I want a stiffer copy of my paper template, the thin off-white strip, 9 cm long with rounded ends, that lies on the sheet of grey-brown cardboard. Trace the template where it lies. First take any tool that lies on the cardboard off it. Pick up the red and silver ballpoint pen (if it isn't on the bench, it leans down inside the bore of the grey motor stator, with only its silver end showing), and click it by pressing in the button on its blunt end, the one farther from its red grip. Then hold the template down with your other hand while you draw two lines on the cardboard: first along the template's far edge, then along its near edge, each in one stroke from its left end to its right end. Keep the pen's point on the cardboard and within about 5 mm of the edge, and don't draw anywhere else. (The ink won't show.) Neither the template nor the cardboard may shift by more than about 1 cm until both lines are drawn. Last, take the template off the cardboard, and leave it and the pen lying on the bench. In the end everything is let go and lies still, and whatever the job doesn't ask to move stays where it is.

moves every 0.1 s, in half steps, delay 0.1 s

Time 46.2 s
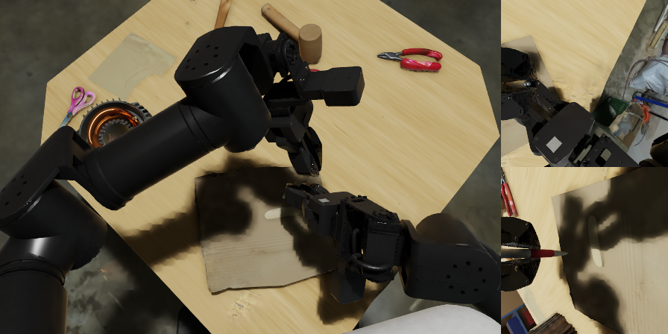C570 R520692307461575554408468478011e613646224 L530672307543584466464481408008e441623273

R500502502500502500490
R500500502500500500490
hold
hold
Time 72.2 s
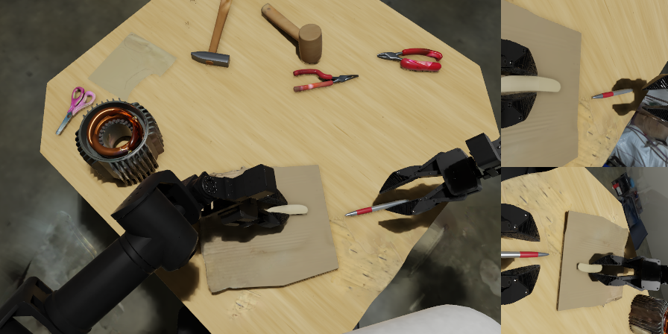C570 R567696300424562482476500597032e624632231 L519711301570571507511498401021e423651233

L490482585
L491488597
L487492601
L489492601
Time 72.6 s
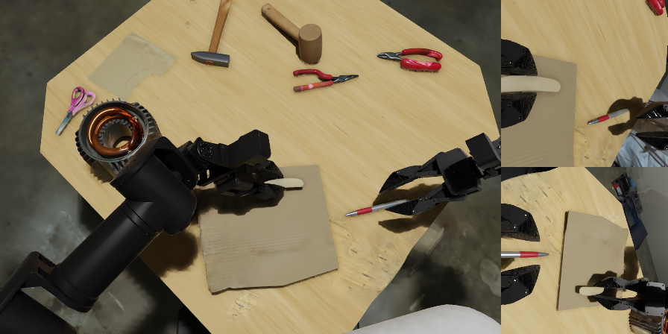C570 R567696300424562482476500597032e624632231 L517709319570571507512499401021e428648242

L490500589
L491508579e543486545
L494520555e538492531
L497520540
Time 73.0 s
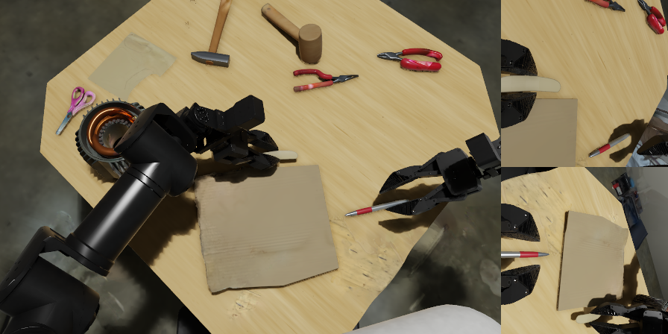C570 R567696300424562482476500597032e624632231 L515712333570571507511499401021e435645251

L497520520
L501518508
L502512504
L500504504
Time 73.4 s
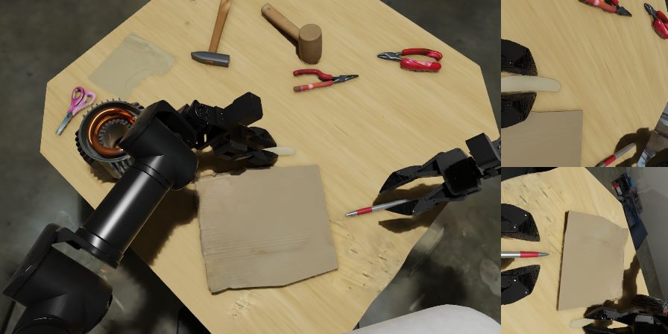C570 R567696300424562482476500597032e624632231 L515716335570571507512499401021e438645254

L500500504
hold
hold
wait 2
L500498502502500502518
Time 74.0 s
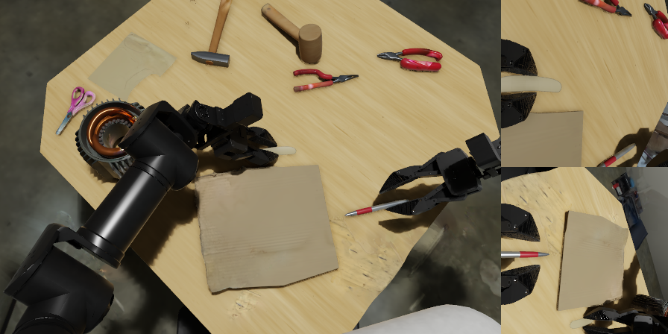C570 R567696300424562482476500597032e624632231 L515716336570571508512499401021e439645254

L500498502502500502518
L500496500500500500514
L498492500500500500506
L498472500
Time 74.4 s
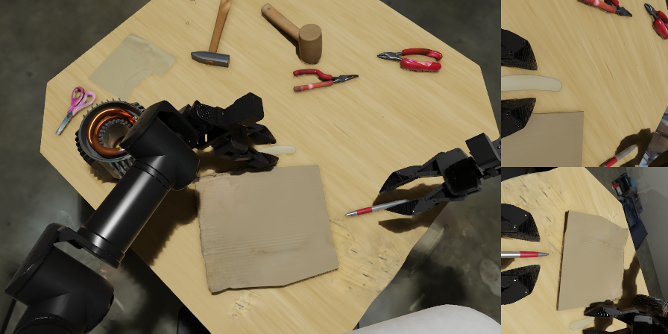C570 R567696300424562482476500597032e624632231 L515716336569572508512500401038e438645254

L500452502
L494426502
L486408501
L484418503
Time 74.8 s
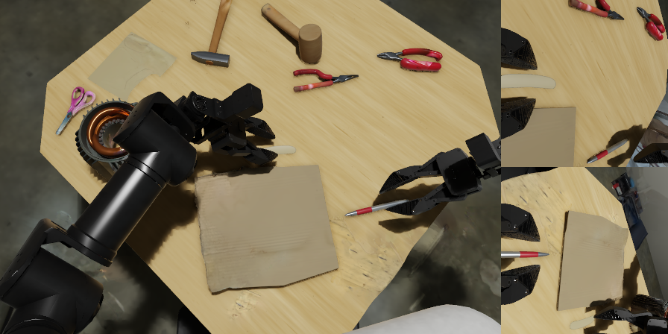C570 R567696300424562482476500597032e624632231 L513704335569572507512499401039e434644253

L488438505
L494466502
L498484502
L500494500
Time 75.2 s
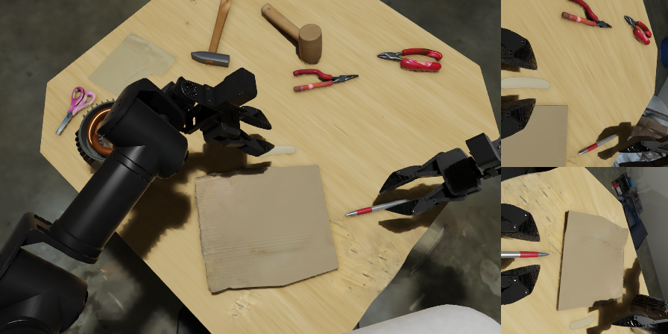C570 R567696300424562482476500597032e624632231 L511697336569572508512500401039e430642253

L500496500
L502496500
L502496500
hold
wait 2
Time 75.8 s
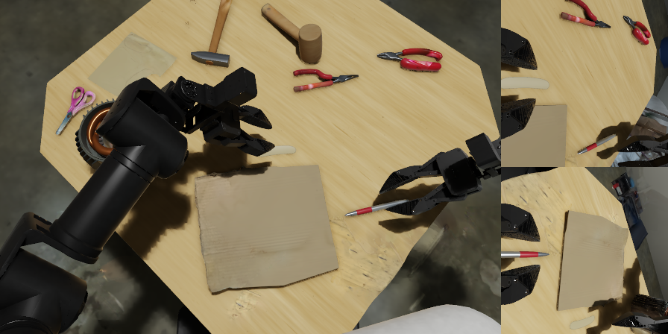C570 R567696300424562482476500597032e624632231 L511696336569572508512500401039e430642253

hold
hold
hold
hold
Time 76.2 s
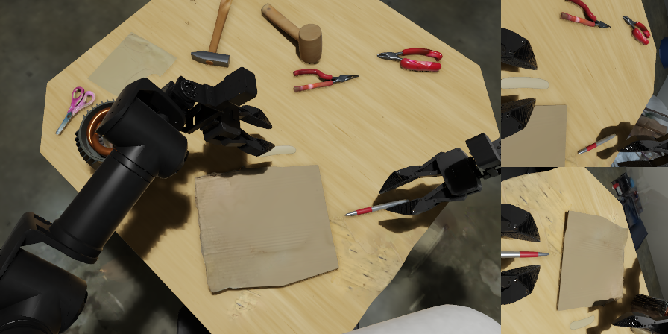C570 R567696300424562482476500597032e624632231 L511696336569572508512500401039e430642253

hold
hold
hold
hold
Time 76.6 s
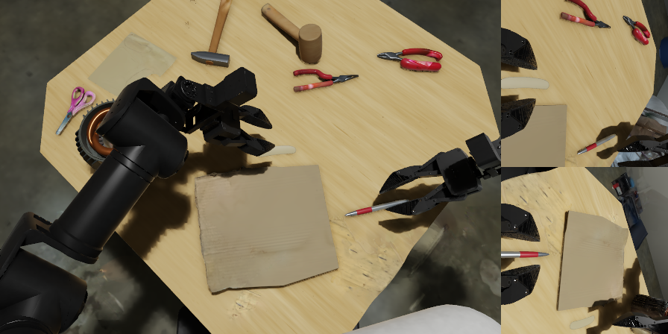C570 R567696300424562482476500597032e624632231 L511696336569572508512500401039e430642253

hold
hold
hold
hold
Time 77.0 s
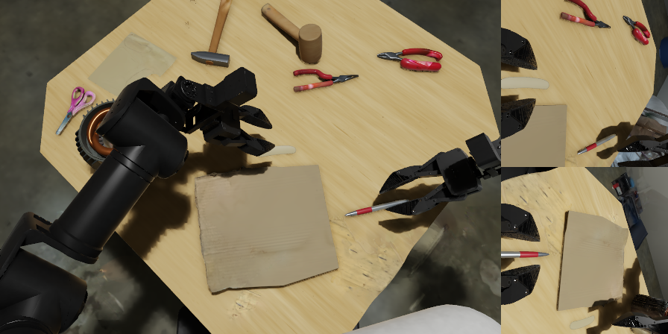C570 R567696300424562482476500597032e624632231 L511696336569572508512500401039e430642253

done
